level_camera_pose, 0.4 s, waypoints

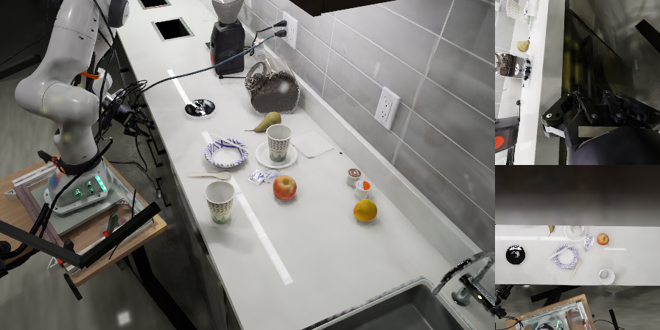R -419 973 1245, 81 56 -18, -59 76 -27, 38. Camera 876, 0 68 73, 100 0 0
R395743561581556482441576473038

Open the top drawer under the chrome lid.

R395745560579558481439574473023
